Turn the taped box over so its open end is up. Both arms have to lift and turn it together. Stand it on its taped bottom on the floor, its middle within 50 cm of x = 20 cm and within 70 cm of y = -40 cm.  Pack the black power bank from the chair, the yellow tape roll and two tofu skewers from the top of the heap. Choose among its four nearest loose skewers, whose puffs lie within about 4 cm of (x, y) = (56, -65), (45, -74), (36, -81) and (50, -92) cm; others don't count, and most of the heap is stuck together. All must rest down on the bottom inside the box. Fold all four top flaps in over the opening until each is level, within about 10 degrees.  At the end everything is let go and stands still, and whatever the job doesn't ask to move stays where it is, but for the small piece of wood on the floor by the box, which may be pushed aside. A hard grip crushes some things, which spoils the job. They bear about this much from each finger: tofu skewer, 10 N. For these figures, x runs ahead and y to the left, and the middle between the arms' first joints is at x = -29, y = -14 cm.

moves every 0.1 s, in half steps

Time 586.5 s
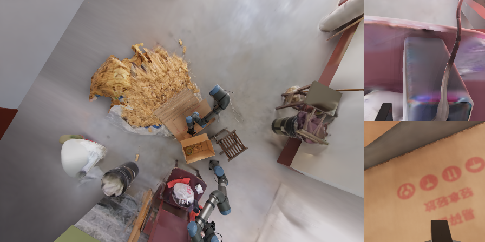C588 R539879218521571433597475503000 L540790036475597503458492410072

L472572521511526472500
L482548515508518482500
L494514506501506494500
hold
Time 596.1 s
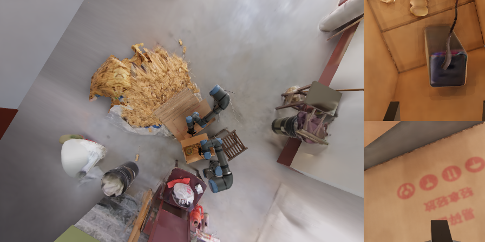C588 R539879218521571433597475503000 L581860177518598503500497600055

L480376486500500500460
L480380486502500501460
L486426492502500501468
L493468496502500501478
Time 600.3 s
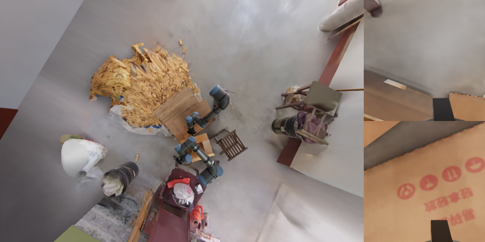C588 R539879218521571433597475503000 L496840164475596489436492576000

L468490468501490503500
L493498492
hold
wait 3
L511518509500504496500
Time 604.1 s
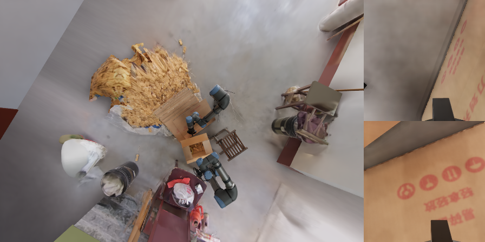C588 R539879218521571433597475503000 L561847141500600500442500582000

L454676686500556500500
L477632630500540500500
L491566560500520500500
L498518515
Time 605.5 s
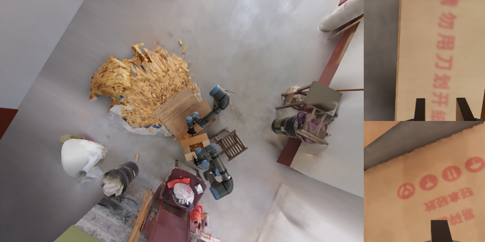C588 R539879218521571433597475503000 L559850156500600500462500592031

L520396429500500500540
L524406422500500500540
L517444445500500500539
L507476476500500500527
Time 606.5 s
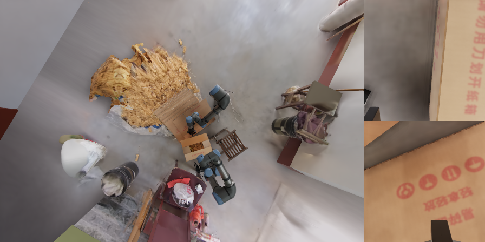C588 R539879218521571433597475503000 L562836145500600500462500592088

R511488469498498499500
R506492478
R504458484
R503424490
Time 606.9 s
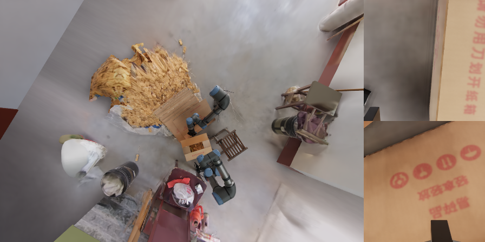C588 R540875214522571433597474504000 L562835145500600500462500592088

R508396474
R513398461
R517414445
R518426444
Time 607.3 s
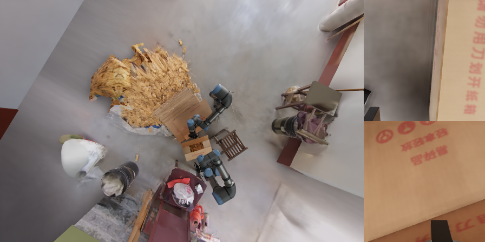C588 R542858207522570432597474504000 L562835145500600500462500592088

R513458461
R506480485
hold
hold
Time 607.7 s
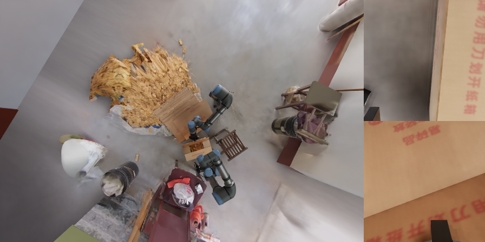C588 R544854203522570432597474504000 L562835145500600500462500592088

hold
R511524449
R539570354
R558590314
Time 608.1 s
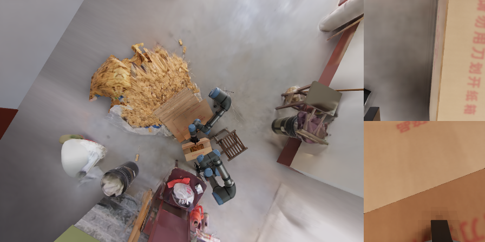C588 R547861189521570432597475504000 L562835145500600500462500592088

R543562380
R514520464
hold
hold
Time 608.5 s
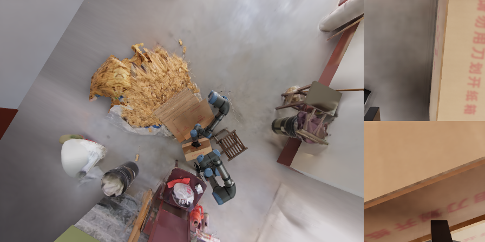C588 R551866179522570432597475504000 L562835145500600500462500592088

hold
R498480503502502501500
R496462507
R495424518501502503540
R493402524499500502540
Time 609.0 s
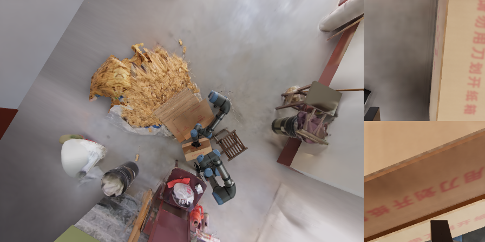C588 R550858181520571433597475503007 L562835145500600500462500592088

R490386533499500502540
R487388534500500500540
R488400537500500500540
R489410535500500500540
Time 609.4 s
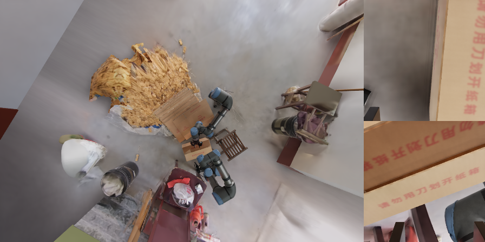C588 R548839187520571433597475503059 L562835145500600500462500592088

R493448524500500500535
R497476510500500500522
R500500500500500500509
hold
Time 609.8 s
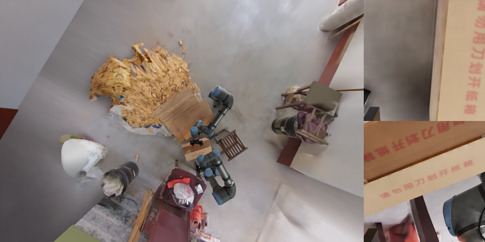C588 R548834189520571433597475503088 L562835145500600500462500592088

hold
hold
hold
hold
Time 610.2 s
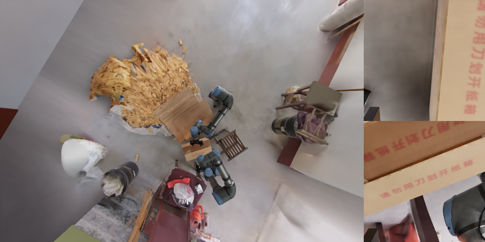C588 R548834189520571433597475503088 L562835145500600500462500592088

hold
hold
hold
hold
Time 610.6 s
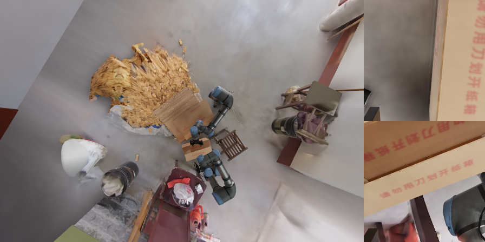C588 R548834189520571433597475503088 L562835145500600500462500592088

hold
hold
hold
hold
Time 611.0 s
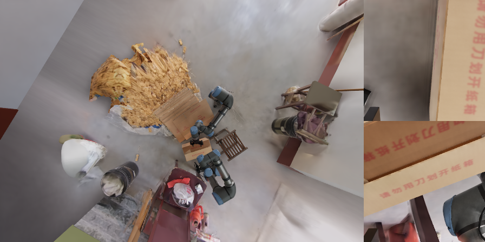C588 R548834189520571433597475503088 L562835145500600500462500592088

done
